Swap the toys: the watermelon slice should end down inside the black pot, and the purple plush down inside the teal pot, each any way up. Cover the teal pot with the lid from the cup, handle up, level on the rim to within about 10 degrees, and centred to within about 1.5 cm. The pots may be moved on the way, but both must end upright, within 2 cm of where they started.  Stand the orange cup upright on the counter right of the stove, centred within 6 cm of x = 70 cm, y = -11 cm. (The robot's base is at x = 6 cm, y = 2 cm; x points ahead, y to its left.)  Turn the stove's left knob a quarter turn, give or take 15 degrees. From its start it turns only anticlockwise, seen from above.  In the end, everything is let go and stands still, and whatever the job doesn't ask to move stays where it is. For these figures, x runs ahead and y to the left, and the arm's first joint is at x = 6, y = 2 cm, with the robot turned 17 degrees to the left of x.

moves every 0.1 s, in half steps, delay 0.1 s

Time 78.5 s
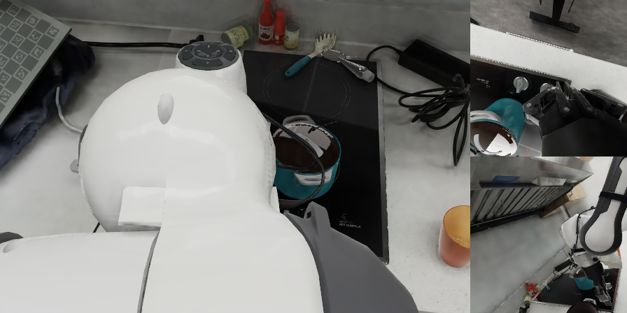C549 R492685372500600501401500489017e490556271

R525502495
R523500496498502501500
R520500495498506501500
R521500497498514501500
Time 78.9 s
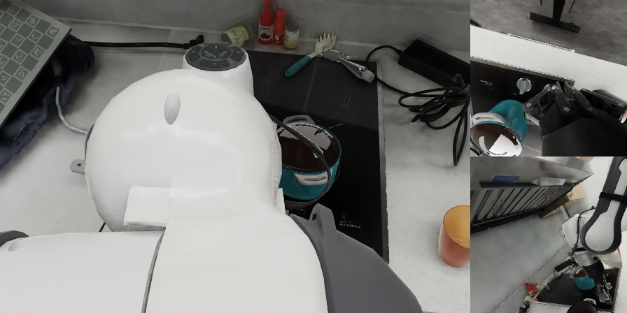C549 R494685372500600500400500491017e491556271

R522500498498520501500
R522500501498524501500
R521500504498526501500
R520500507498526501500
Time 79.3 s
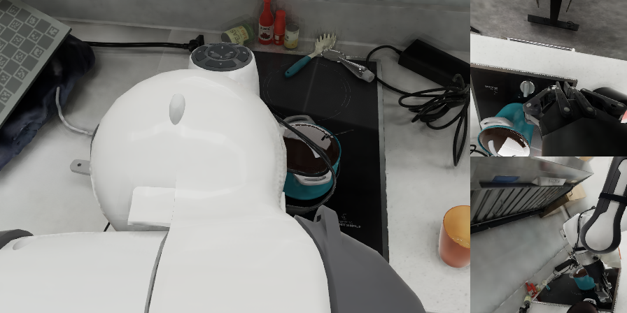C549 R496685372501600500400501501017e491556271

R518500510499526503500
R515500514499522503500
R515500517499516503500
R511500519499510503500
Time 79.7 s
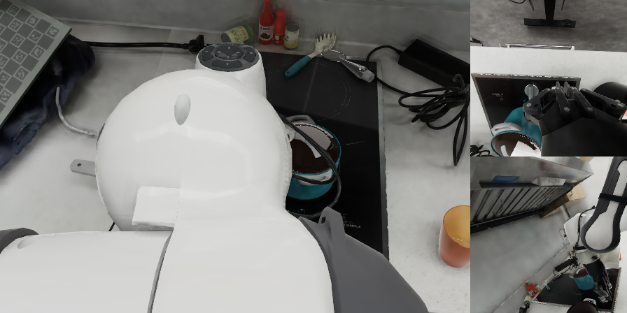C549 R498685372501600500401501512017e491556271

R509500523499506503500
R505502520
R504504519
R503506517
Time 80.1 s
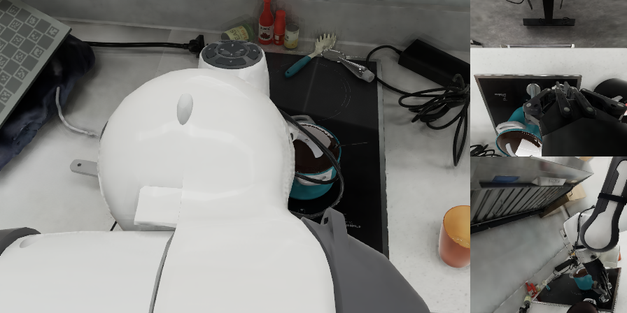C549 R499685372501600501401501514017e491556271

R502506515
R502506515
R501506513
R499506510
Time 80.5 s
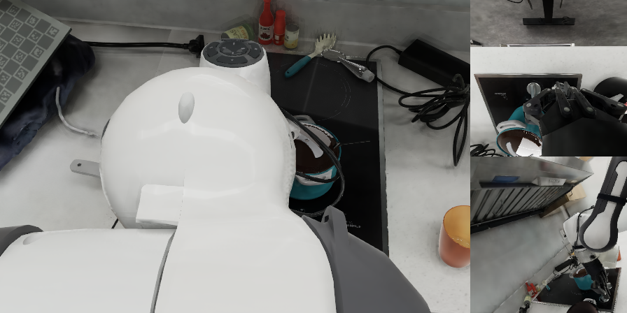C549 R499685374501600501401501515017e492557272

R499504505
R500504507
R500502507
R500502507
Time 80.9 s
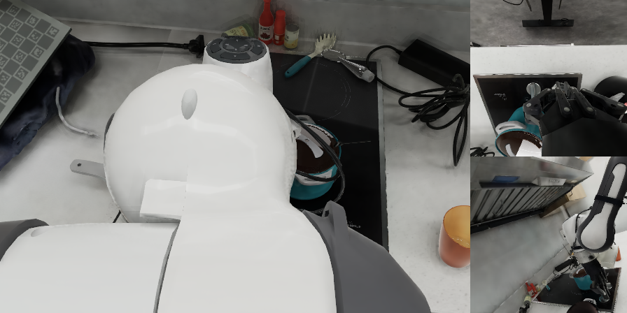C549 R499685374500600499401500515017e492557273

R500502507
R500502507
R500502507
R500502507
R500502507
R500502507
R498494492
R496486477
R496462477
R496438474
R496404474
R497376472
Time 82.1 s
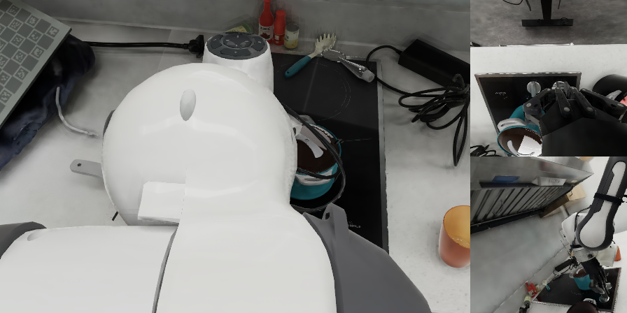C549 R499681374500600500401500516017e491556270

R496362470
R495358468
R496382474498498501540
R498408480497498499540
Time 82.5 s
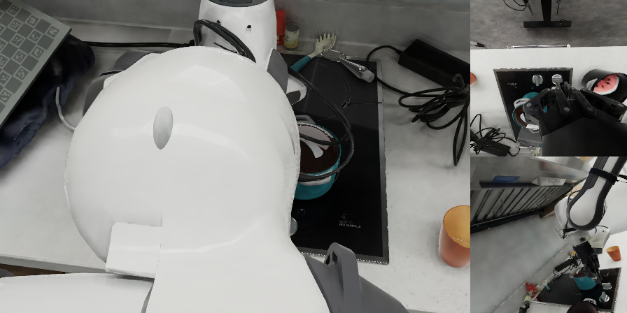C549 R499662374500600501401500516019e491553264

R498446480497498499540
R498474480496498500540
R497490476496498500540
R497494476496498500540
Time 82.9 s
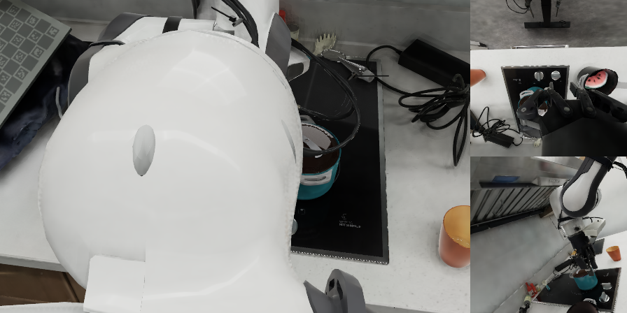C549 R499656375500600501401500516056e490552261

R497494476497498499532
R498494478497498499523
R498494480497498499514
R499494482
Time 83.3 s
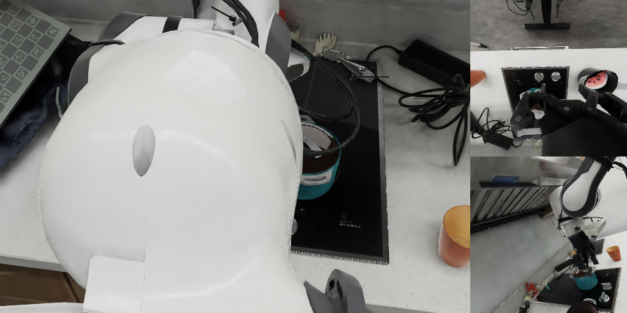C549 R499656374500600500401500516088e490551260

R498494485
R498496489
R499500491
R501502495
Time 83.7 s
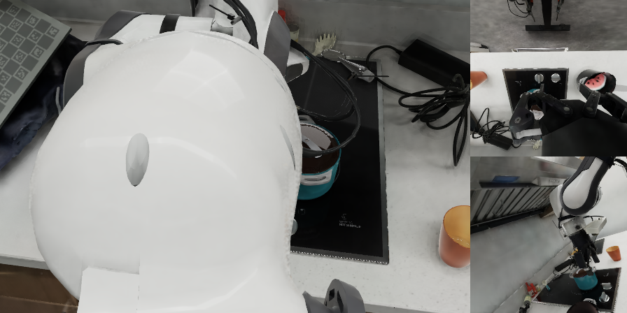C549 R498655372500600499401500515088e490551259

hold
R502502503
R503502505
R503502505
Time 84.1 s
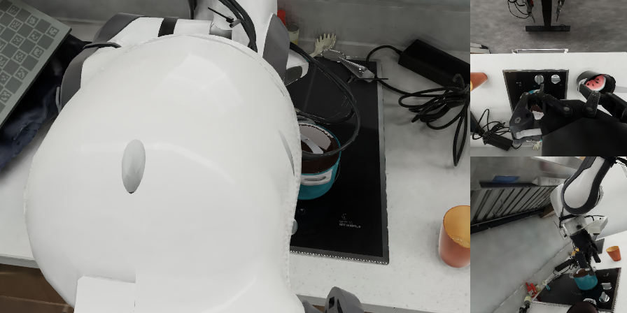C549 R498655372500600499401500515088e490551258

R503500505
R503500505
R503500505
R503500505
R501500506
R501500506
R501500506
R501500506
R500502504
R500502504
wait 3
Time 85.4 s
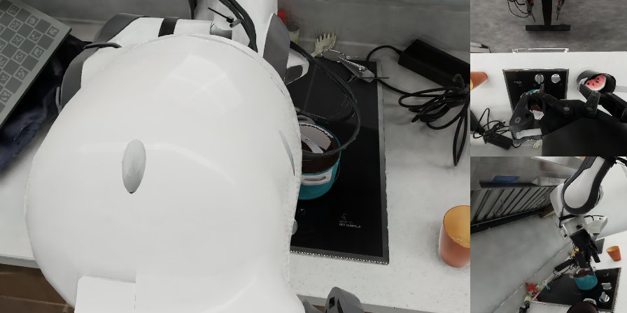C549 R498655372500600500401500515088e490551258

hold
hold
hold
hold
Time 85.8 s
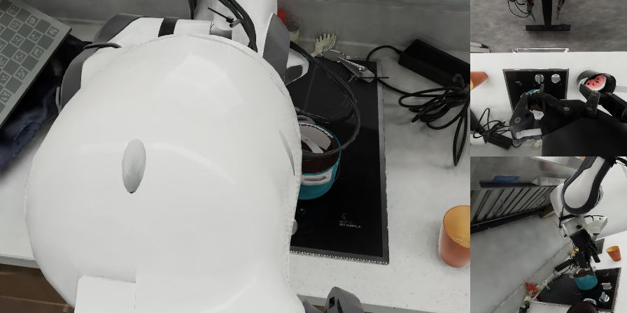C549 R499655372500600500401500515088e490551258

done
